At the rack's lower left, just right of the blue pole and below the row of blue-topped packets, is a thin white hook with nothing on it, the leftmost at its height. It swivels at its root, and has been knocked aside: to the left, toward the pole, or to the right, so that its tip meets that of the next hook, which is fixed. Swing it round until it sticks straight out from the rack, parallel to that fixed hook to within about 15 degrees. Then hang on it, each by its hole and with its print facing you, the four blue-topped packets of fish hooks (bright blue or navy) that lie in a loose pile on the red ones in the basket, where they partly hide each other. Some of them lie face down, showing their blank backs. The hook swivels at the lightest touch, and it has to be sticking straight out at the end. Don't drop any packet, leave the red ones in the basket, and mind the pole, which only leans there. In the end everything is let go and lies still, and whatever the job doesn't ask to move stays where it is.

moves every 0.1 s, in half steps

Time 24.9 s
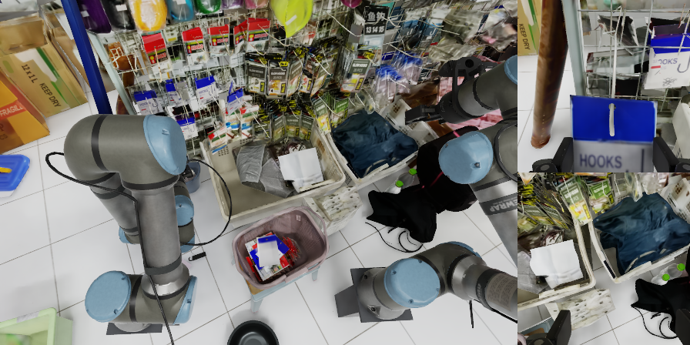C560 R611644377498590544600499506087 L418726388464550579591500541068

L494502515
L495500513
L495500513
L497500508
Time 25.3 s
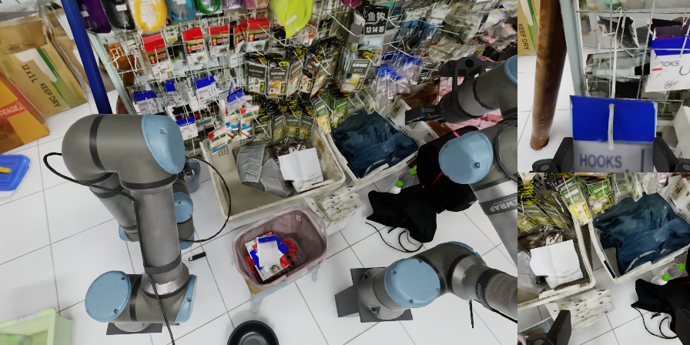C560 R611644377498590544600499506087 L417726390464550579591500541068

L497500508
L497498508
L497498510
L497498510
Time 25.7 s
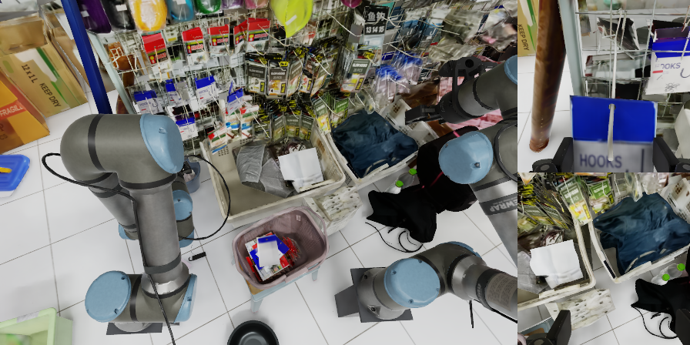C560 R611644377498590544600499506087 L417726391464550579591500541068

L497500508
L497498508
L497498506
L498500504
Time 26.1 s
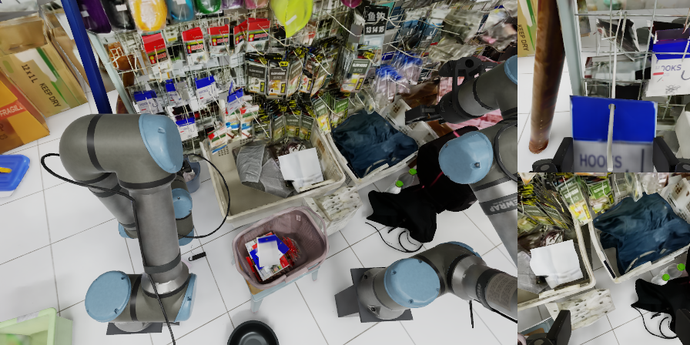C560 R611644377498590544600499506087 L416726393464550579591500541068

L498500502500500500519
L500500502500500500519
L500500502500500500519
L500498502500500500510
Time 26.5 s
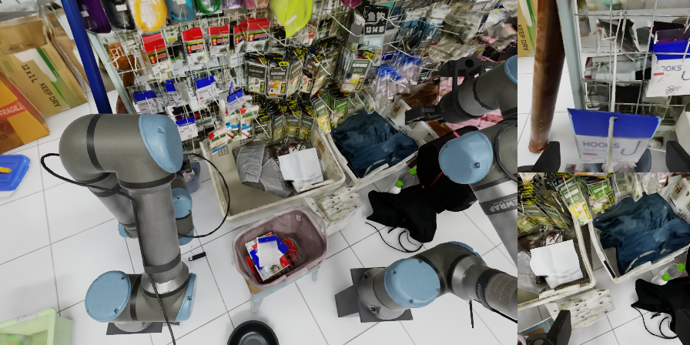C560 R611644377498590544600499506087 L416726393464550579591500541088

hold
hold
hold
hold
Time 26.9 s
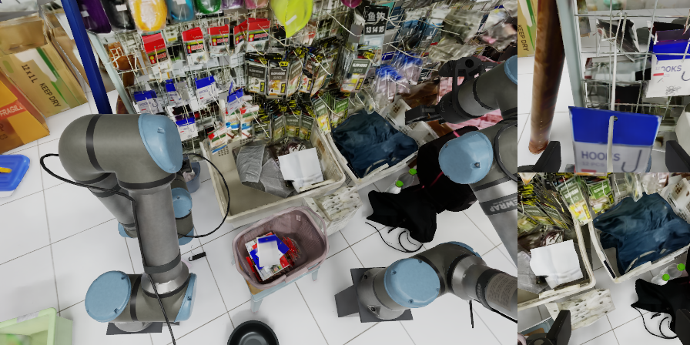C560 R611644377498590544600499506087 L416725393464550579591500541087

hold
hold
hold
L502492496
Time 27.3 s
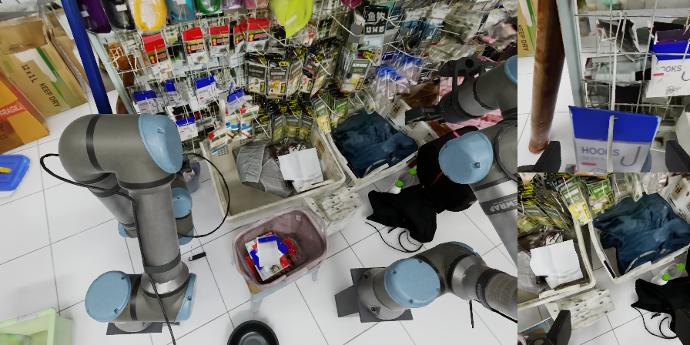C560 R611644377498590544600499506087 L416725393464550579591500541087

L503484492
L503486492
L502496496
hold
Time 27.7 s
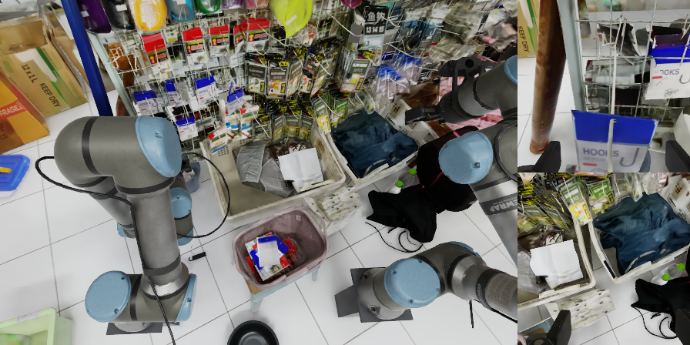C560 R611644377498590544600499506087 L417723392464550579591500541087

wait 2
L502498496498500498500
L507492487494500497500
L515484474489500493500
L521480459485500492500
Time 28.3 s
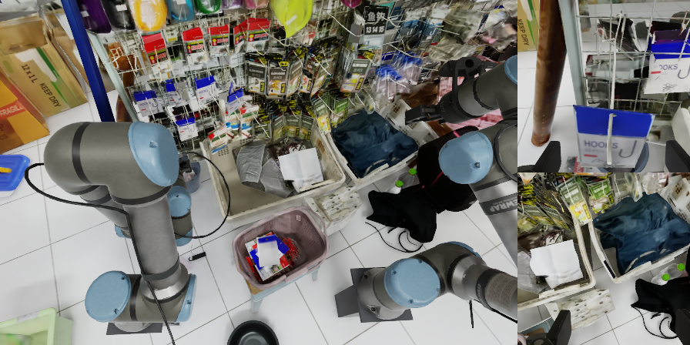C560 R611644377498590544600499506087 L418722389466555576591500541087

L524480447483500490500
L523482439481500492500
L521486435483498492500
L517490442485498494500
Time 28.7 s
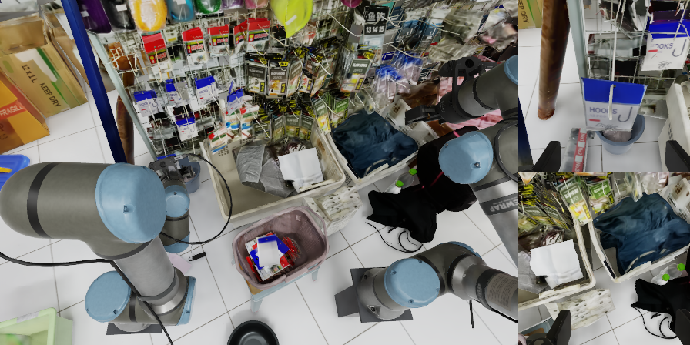C560 R611644377498590544600499506087 L422719378468565569591500542087

L509496461491498495500
L504498481
L502502496
hold
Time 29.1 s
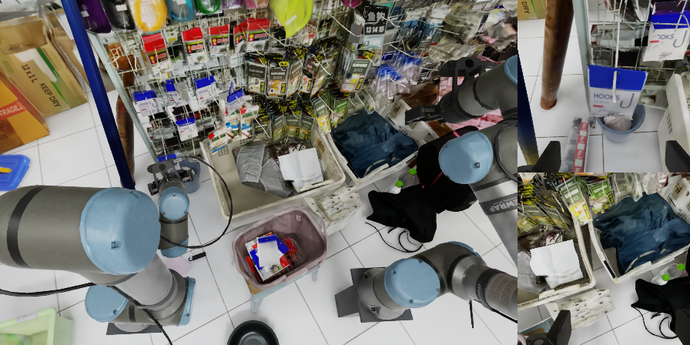C560 R611644377498590544600499506087 L423719375469567567591500542087

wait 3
R490504503
R467518510496498502500
R427538517493496507500
R388560521487494510500
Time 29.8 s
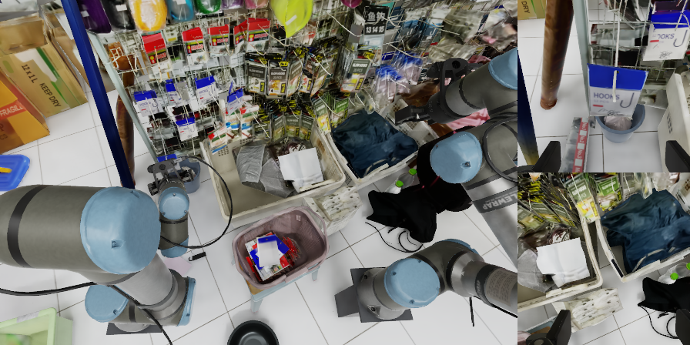C560 R606647378496591542600501507087 L423719375469567567591500542087

R351578516485494512500
R323594505481494510500
R302606481479494509500
R289616456475492507500
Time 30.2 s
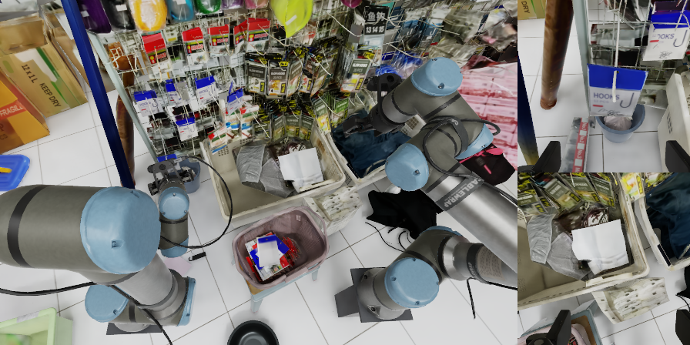C560 R576663380489594532599508510087 L423719375469567567591500542087

R288624426474492503500
R295630397474494499500
R309632369475494495500
R331628351477494493500
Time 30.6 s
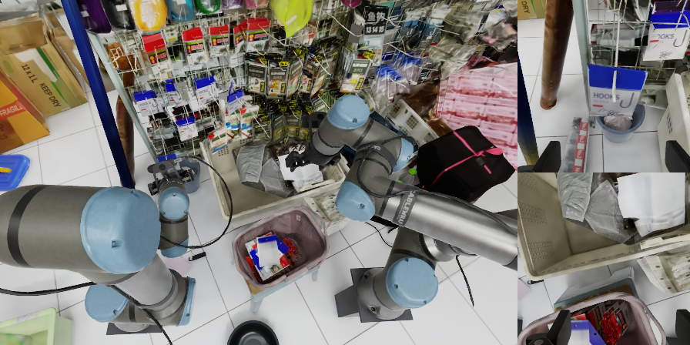C560 R534689359488598514599510513087 L423719375469567567591500542087

R360622337479494490500
R390612336482496488500
R419602342486498488500
R443588358490498487500
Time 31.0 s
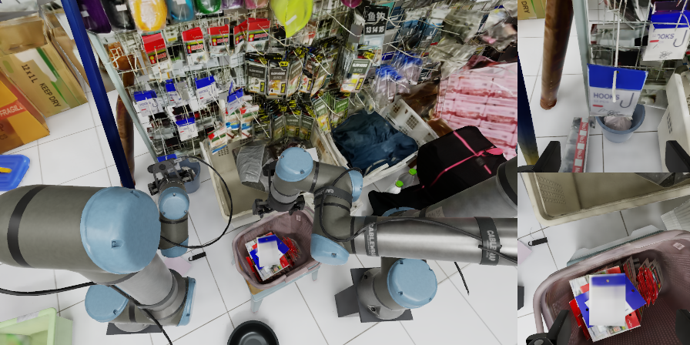C560 R515709330495600503599505514087 L423719375469567567591500542087

R464572381493498489500
R479554410495498491500
R489532445497500494500
R495514474
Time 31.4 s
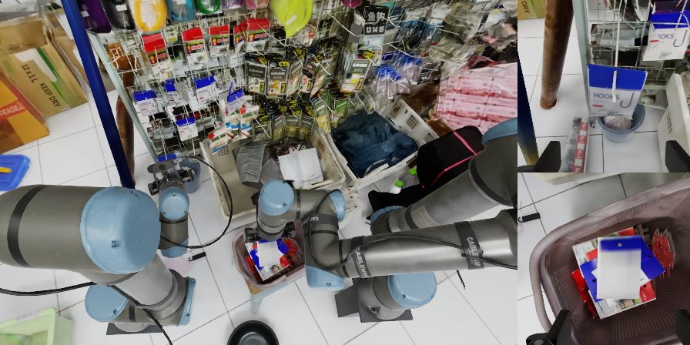C560 R511718315500600500599500515087 L423719375469567567591500542087

R499504494
hold
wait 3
R498516500
R496556504
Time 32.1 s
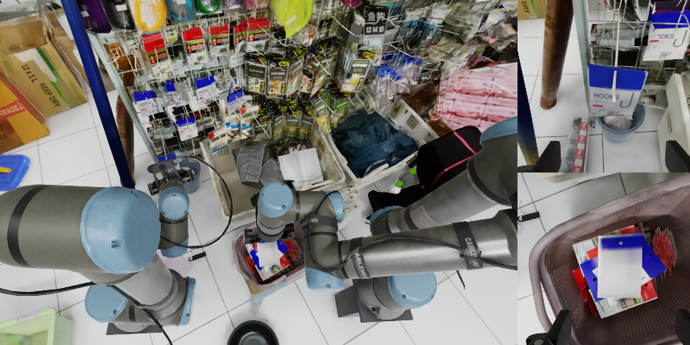C560 R510720315500600500599500515087 L423719375469567567591500542087

R499600506500502500500
R507626509
R517618508500504500500
R517584506
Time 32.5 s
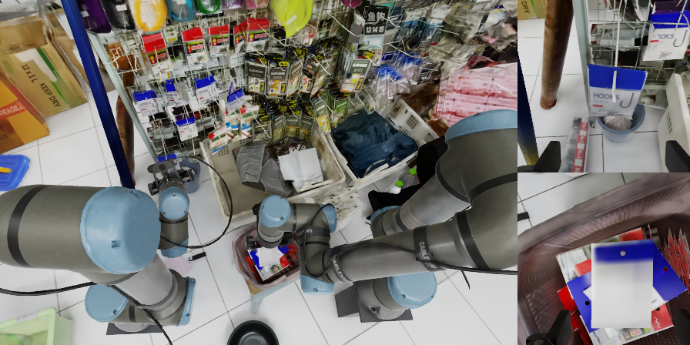C560 R512740316500600500599500513087 L423719375469567567591500542087

R510538503
R502510502
hold
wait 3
R500512498500500498491
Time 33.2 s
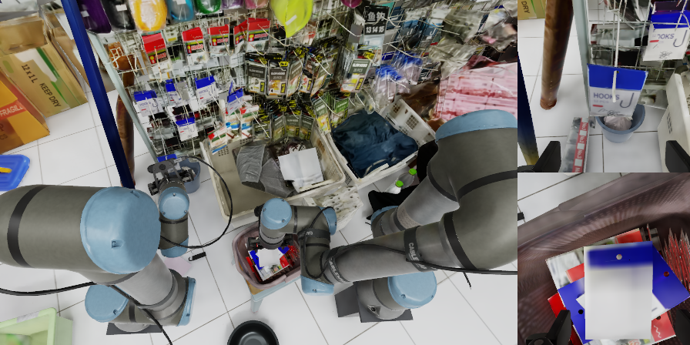C560 R513743316500600500599500513087 L423719375469567567591500542087

R500524498502500496491
R500530496502500496492
R500528496
R500528496502500498500
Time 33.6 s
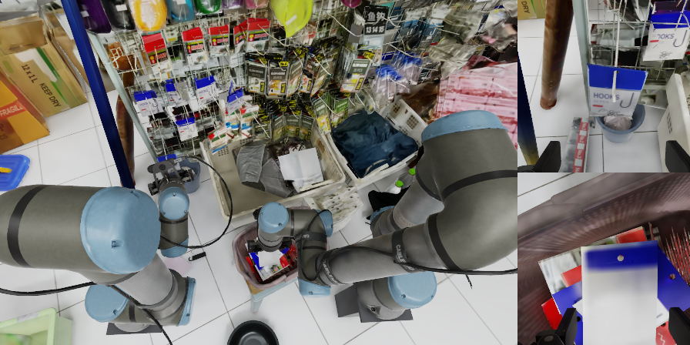C560 R513748316502600501599498513079 L423719375469567567591500542087

R500528498
R500520498502500496500
R500518500
R500516500
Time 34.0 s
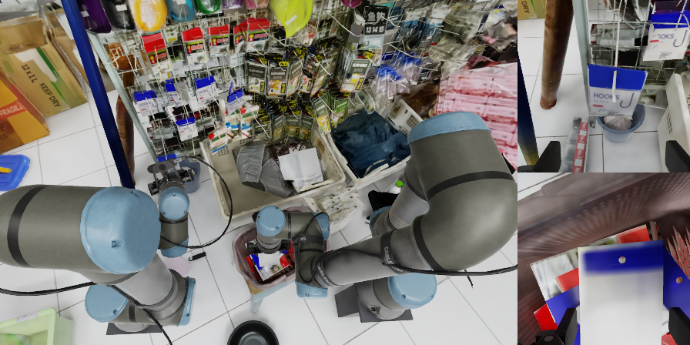C560 R513752316504600501599496513079 L423719375469567567591500542087

R500514500
R502510500
R500508500
R500506500
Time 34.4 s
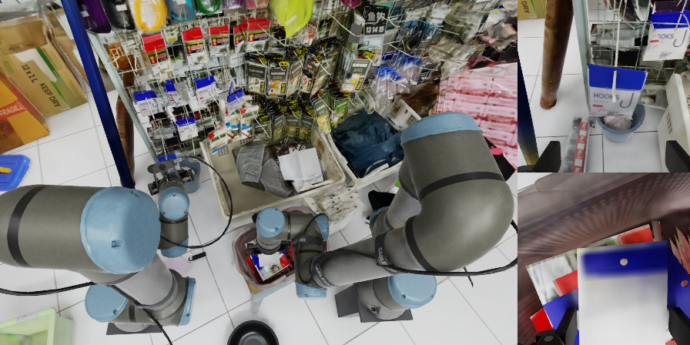C560 R513754316504600501599496513079 L423719375469567567591500542087

hold
R500502500500500500475
R500502500500500500475
R500502500500500500476
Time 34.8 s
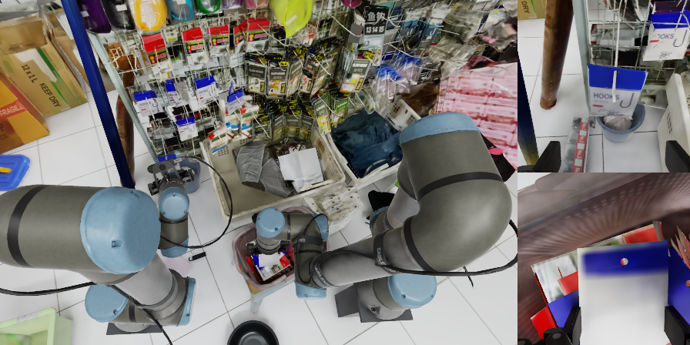C560 R513754316504600501599496513071 L423719375469567567591500542087

R502500500500500500483
R502500500500500500483
R500500500500500500483
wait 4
R500496500
R500492500
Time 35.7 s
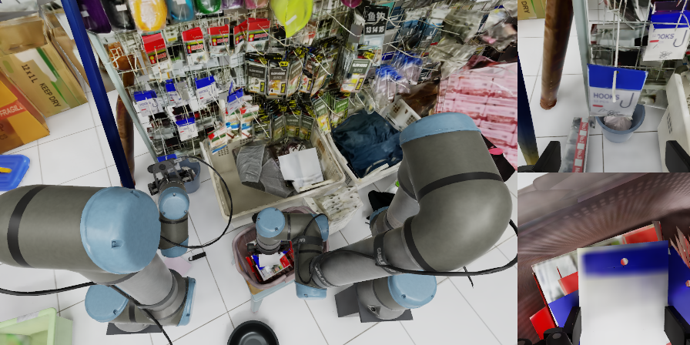C560 R513754316504600501599496513071 L423719375469567567591500542087

R500480500
R498472500
R498466500
R498468500
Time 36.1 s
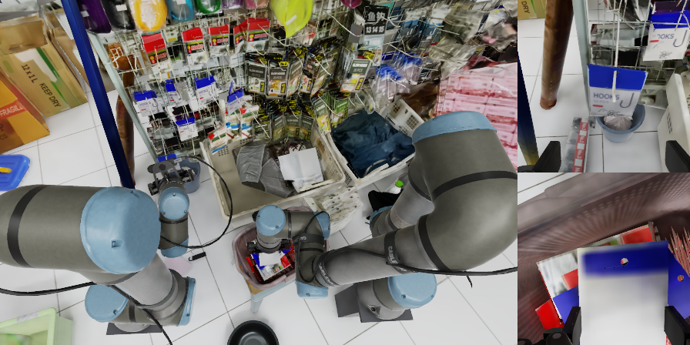C560 R513750316504600501599496513071 L423719375469567567591500542087

R498478500
R498490500
hold
hold
R498490500500496502490
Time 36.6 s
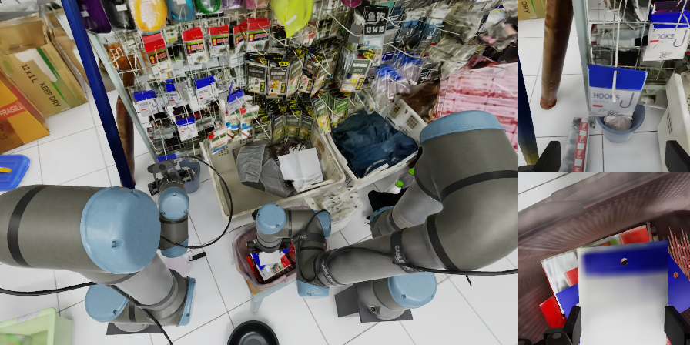C560 R513748316504600501599496513071 L423719375469567567591500542087

R496468500496484504490
R496440500493468507490
R496418498491456509490
R500410498491454509490
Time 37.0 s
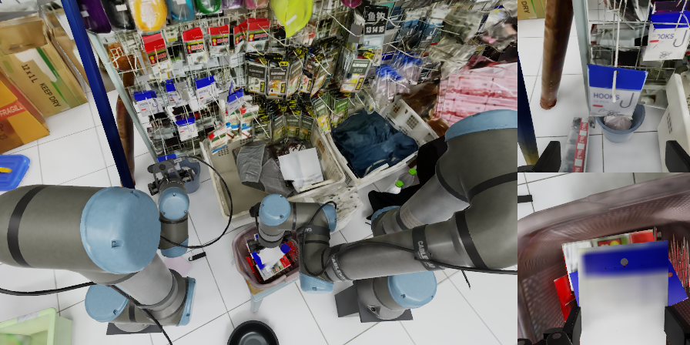C560 R512737316500600498594501533071 L423719375469567567591500542087

R502418498493458509490
R504444500495472507490
R502474500498486504490
R500494500
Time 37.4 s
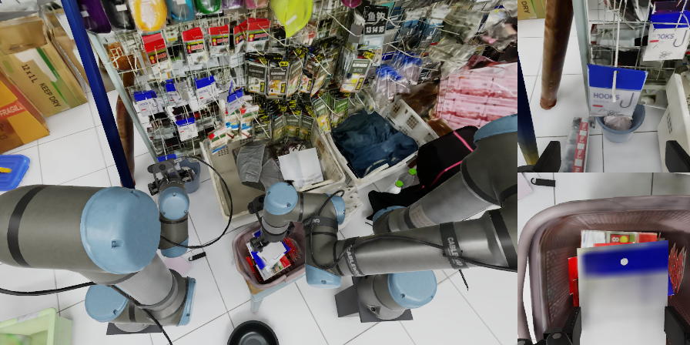C560 R513728315497600495588505548071 L423719375469567567591500542087

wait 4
R500498500
R498492502500496500490
R495482507498490502490
R491472511498486504490
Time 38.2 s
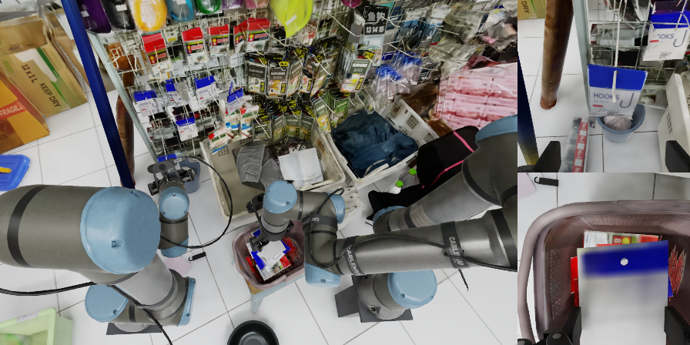C560 R512726316496600495586506551071 L423719375469567567591500542087

R491464513497482506490
R490456515497478506490
R490446517497472508490
R488436522497468510490
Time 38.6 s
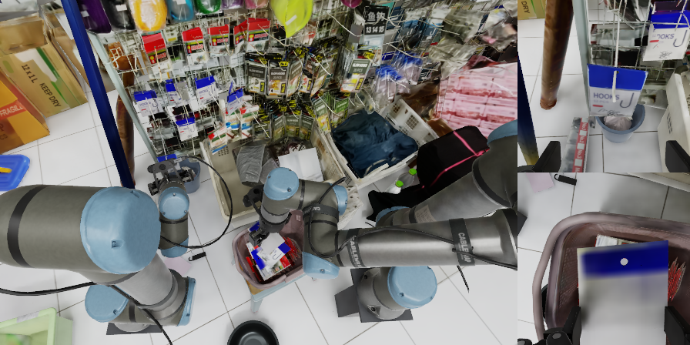C560 R510717319493599492577511563071 L423719375469567567591500542087

R491430523497466512490
R493422525497464512490
R497416527500460514490
R499410528500458514490
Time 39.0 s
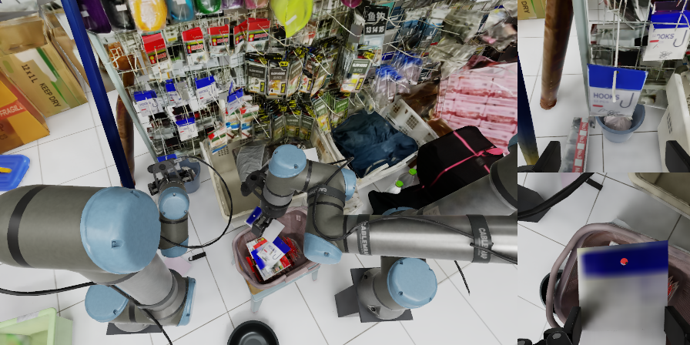C560 R509703324487598488558517580071 L423719375469567567591500542087

R503406528502458516490
R507402527502458518490
R513398527504456520490
R519398528504454520490
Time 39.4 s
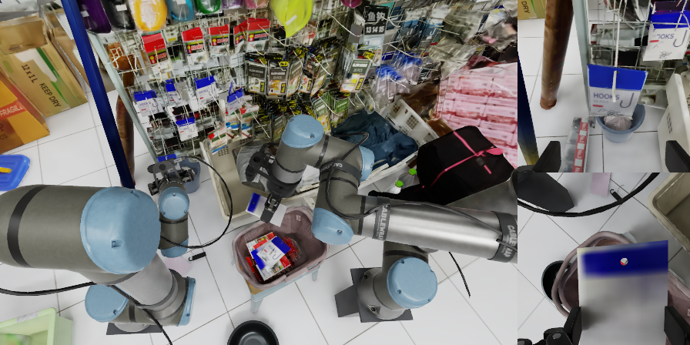C560 R510685329480597486532520593071 L423719375469567567591500542087

R525396525506456519490
R529398523506456519490
R532398518508458519490
R536402516508458519490
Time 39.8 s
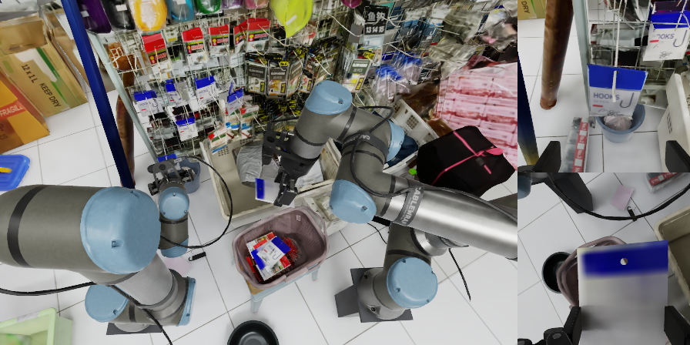C560 R515666332472595483502518598071 L423719375469567567591500542087

R538404512510462519490
R539410509510462517490
R539416505510466517490
R539424503510468515490
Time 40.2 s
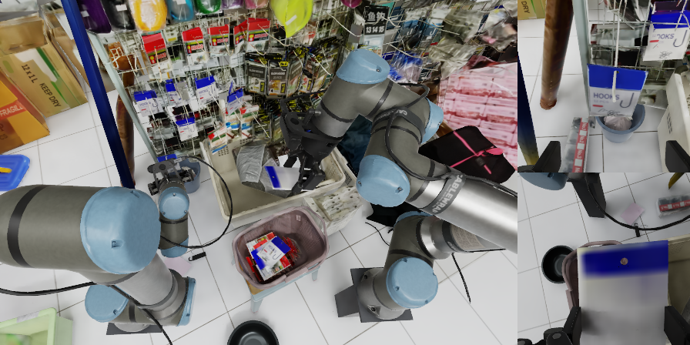C560 R521652334467593482480512597071 L423719375469567567591500542087

R536432502510472515490
R534440500510474513490
R530448498507480511490
R526458497507484509490
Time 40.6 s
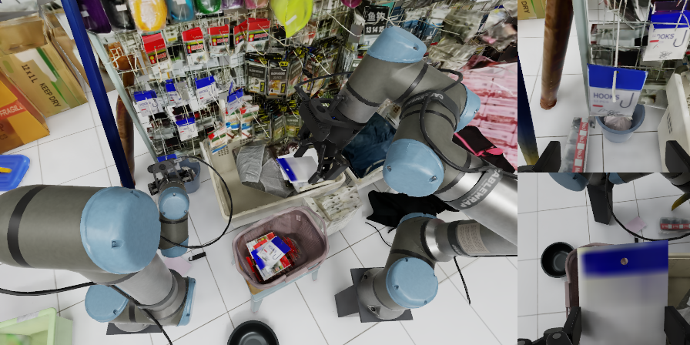C560 R528640334462590482462503593071 L423719375469567567591500542087

R520470498505488505490
R512484499502492504490
R504492500
hold
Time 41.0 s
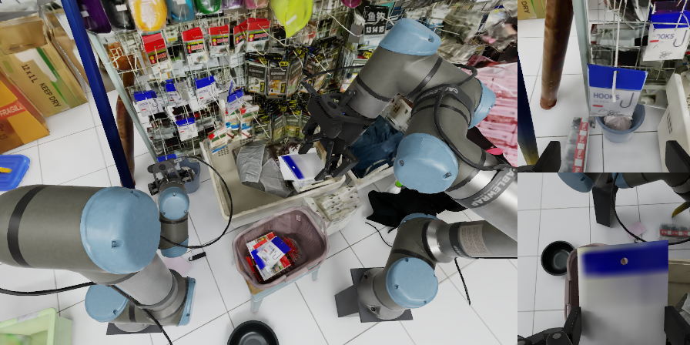C560 R530636334460590481458500591071 L423719375469567567591500542087

hold
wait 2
L504496504
L516486512506504497500
L534470528515510494500
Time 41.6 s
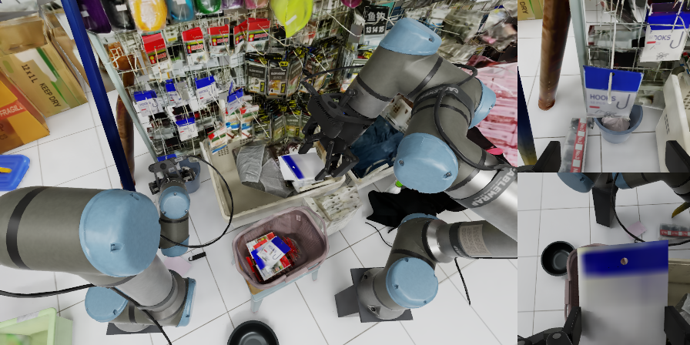C560 R530636334460590481458500591071 L425717376471566569591498541087

L553456542523516491500
L572442550529520489500
L589426554537524486500
L607410552542528483500
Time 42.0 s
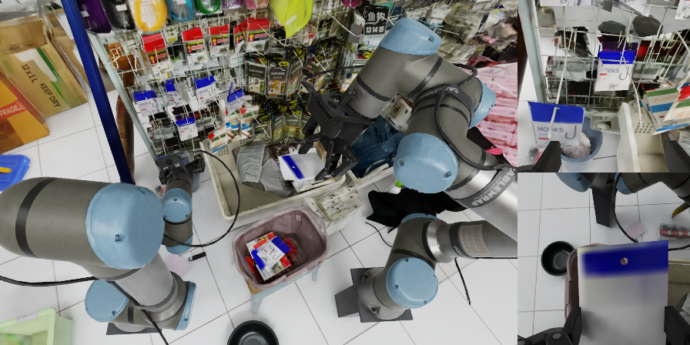C560 R530636334460590481458500591071 L438706385485552584595484527087

L622396546546532480500
L635384532548536480500
L641376516552540480500
L646370495554542480500
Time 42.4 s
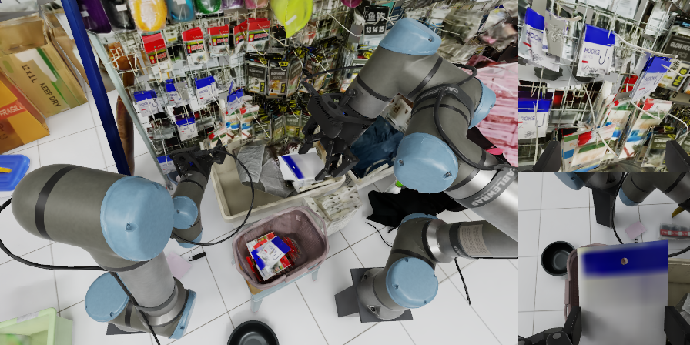C560 R530636334460590481458500591071 L463685390512524596595468496087

L648368472556546477500
L647368446558546479500
L638374423558548479500
L629382402556546481500
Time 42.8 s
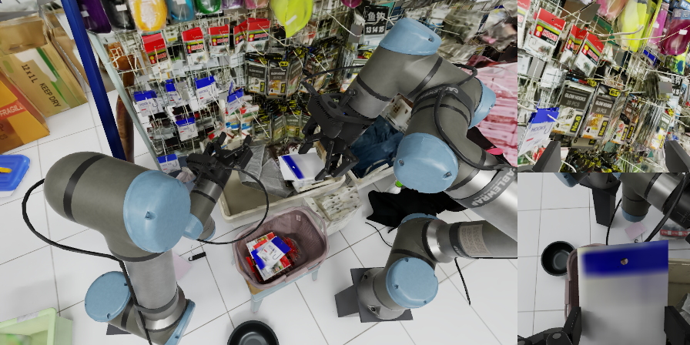C560 R530636334460590481458500591071 L489661380541485590583465457087

L615396386554546482500
L602410371554544484500
L585428363553542486500
L570442361549538488500
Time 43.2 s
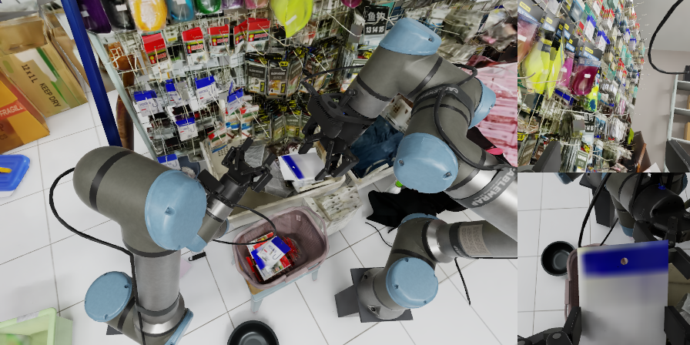C560 R530636334460590481458500591071 L506646360558456569566475429087

L557458366545534489500
L542470376539530489500
L532482392535526490500
L521490409527520493500
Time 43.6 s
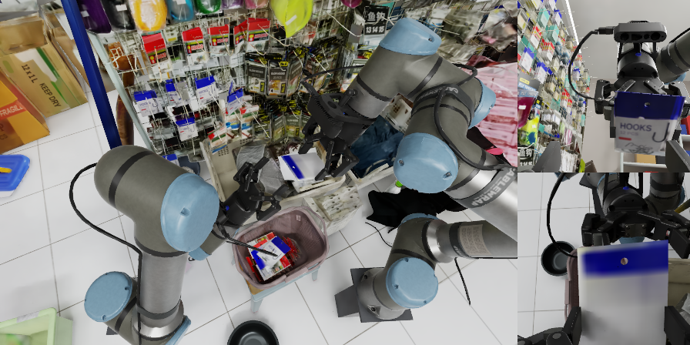C560 R530636334460590481458500591071 L514640336566437542548492413087

L514496434521514493500
L507498459512508497500
L504498483506504499500
L502500496
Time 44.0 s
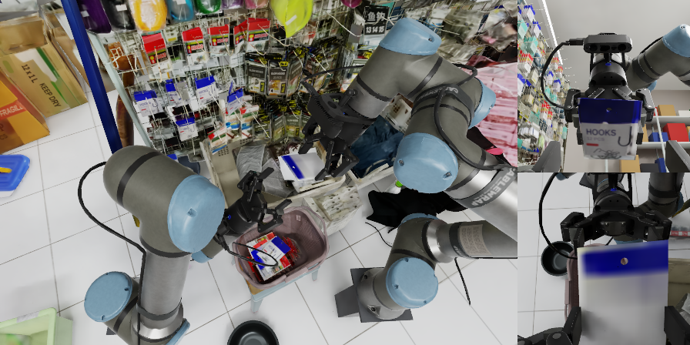C560 R530636334460590481458500591071 L516639327566432531542500409087

hold
hold
hold
R479524490
R438566471
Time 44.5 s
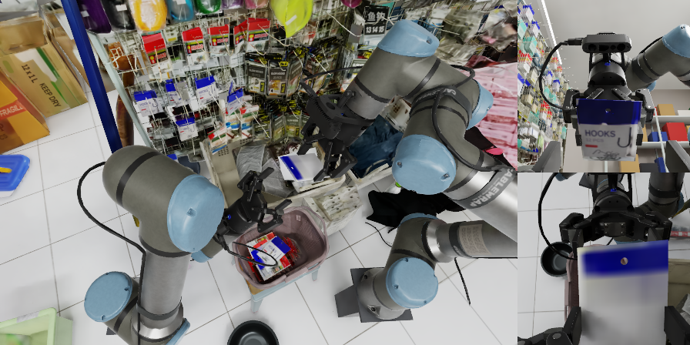C560 R529637334460590481458501591071 L516639327567432531542500409087

R423586459
R450556470
R485518490
hold
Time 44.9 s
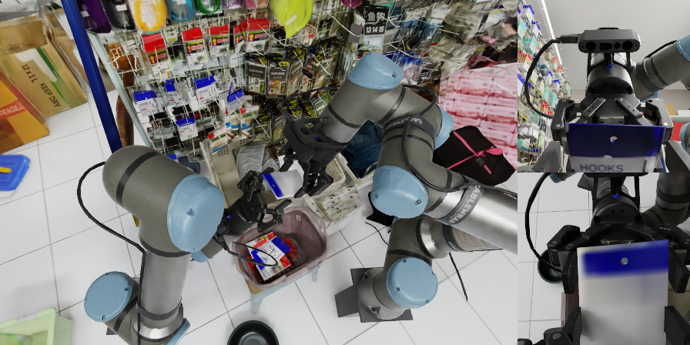C560 R520648328460590481458501591071 L516639327567432531542500409087

hold
hold
L498500500500500500466
L498500500500500500466
L500500500500500500468
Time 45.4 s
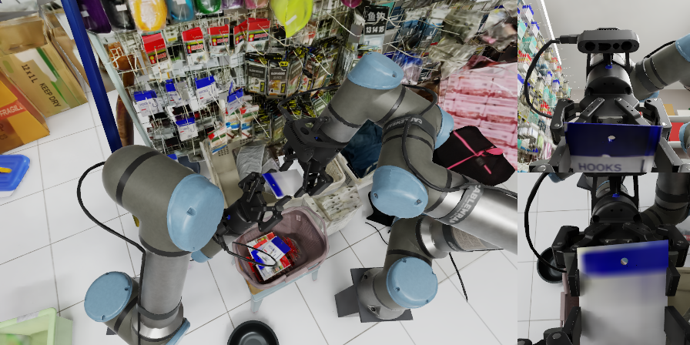C560 R520648329460590481458500591071 L516639327567432531542500409071

L500498502500500500482
L500498502500500500482
L500500502500500500482
hold
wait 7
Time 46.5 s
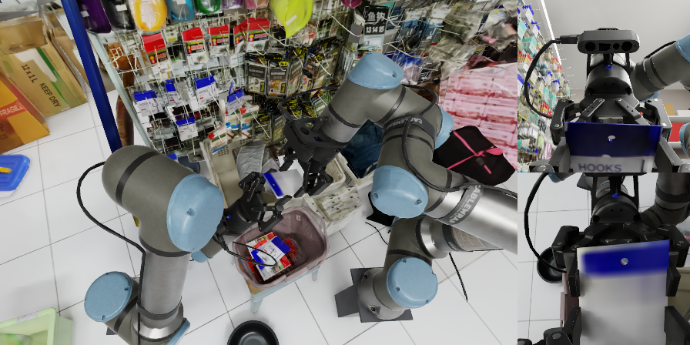C560 R520648329460590481458500591071 L516639327567432531542500409071

R500500498500500500516
R500500498500500500516
R500500498500500500516
R500500500500500500509
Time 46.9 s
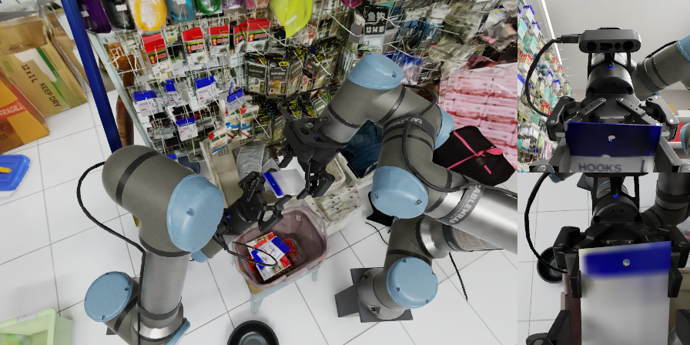C560 R519648328460590481458500591087 L516639327566432531542500409071

hold
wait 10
R507490505
R522462516
R544424529
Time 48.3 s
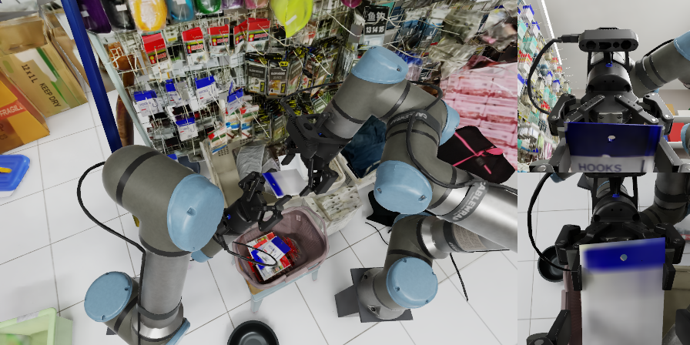C560 R522644330461590481458500591087 L516639327567432531542500409071

R565392537
R581376537
R592374527
R591384517
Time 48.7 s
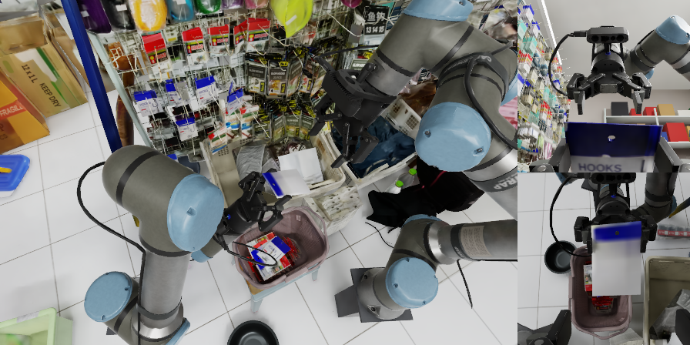C560 R537622336460590481458500591087 L516639327567432531542500409071

R579406507
R553438502
R524472499
R506494501
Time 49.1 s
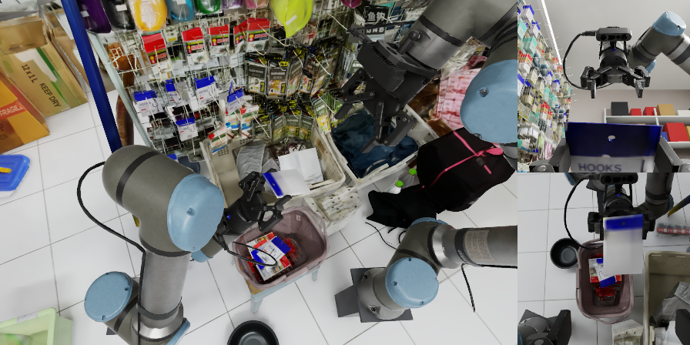C560 R545612336460590481458500591087 L516639327567432531542500409071

R500500500
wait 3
L497502512496496500490
L488512548486488502490
L470528600470474506490
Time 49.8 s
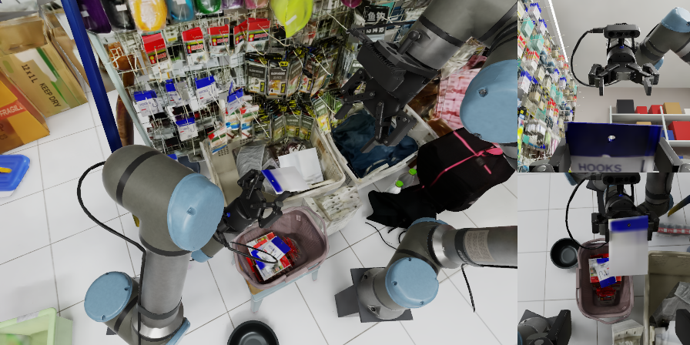C560 R545612336460590481458500591087 L515641333565434537546496411071

L445552649455462509490
L417578681443450513490
L384610697435440516490
L352642695430430520490
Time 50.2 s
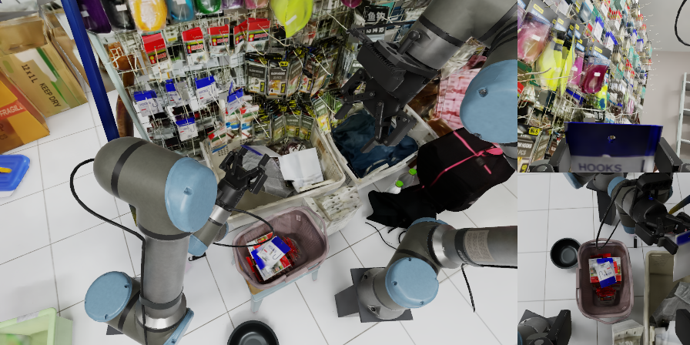C560 R545612336460590481458500591087 L499656365551460576573473437071

L319672674426424525490
L293690637423422527490
L277698591423424529490
L273694541425428529490
